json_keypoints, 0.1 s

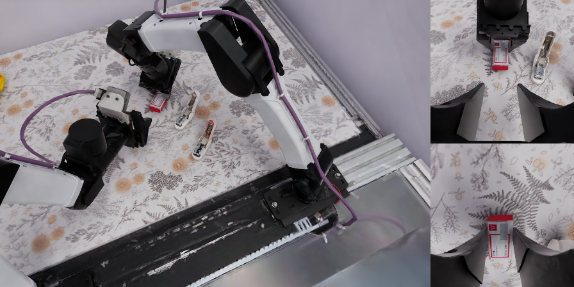R 416 -89 26, 31 -25 -92, -68 -73 -4, 37. L 324 -2 78, 71 -67 -21, -68 -73 1, 49. Camera -124 -12 690, 43 -19 -88, -41 -91 0
{"right": {"points": [378.7, -59.1, 135.8, 435.8, -68.2, 26.9, 397.2, -109.7, 24.9]}, "left": {"points": [238.5, 77.9, 103.2, 300.5, -27.6, 78.1, 347.8, 23.0, 77.7]}}

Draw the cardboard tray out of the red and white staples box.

{"right": {"points": [378.2, -58.2, 131.5, 433.1, -71.7, 22.2, 395.8, -111.9, 22.1]}, "left": {"points": [238.5, 77.9, 103.2, 300.3, -27.8, 78.1, 348.0, 23.3, 77.7]}}
